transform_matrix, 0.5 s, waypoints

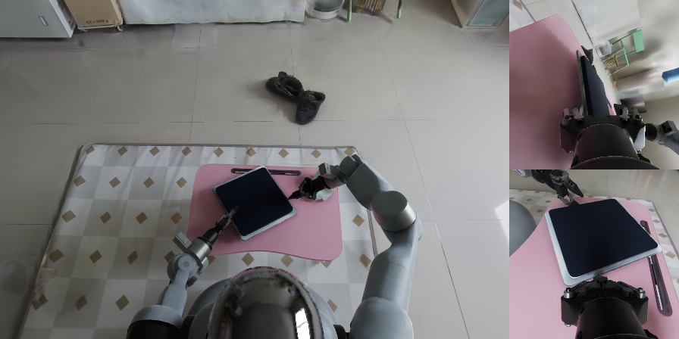R 561 -95 8, -11 70 -71, 99 17 1, 0. L 475 124 54, 83 -48 -29, 8 -41 91, 65. Camera -19 8 1241, 50 3 -87, 5 -100 -1
right matrix: -0.123 0.986 -0.111 0.561 0.698 0.165 0.697 -0.095 0.706 0.008 -0.708 0.008; gripper: 0.000
left matrix: 0.551 0.082 0.830 0.475 0.778 -0.410 -0.476 0.124 0.301 0.909 -0.289 0.054; gripper: 0.065

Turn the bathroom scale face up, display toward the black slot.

right matrix: -0.120 0.986 -0.118 0.557 0.699 0.169 0.695 -0.093 0.705 0.001 -0.709 0.005
left matrix: 0.432 0.158 0.888 0.480 0.892 -0.223 -0.394 0.122 0.136 0.962 -0.238 0.067; gripper: 0.064
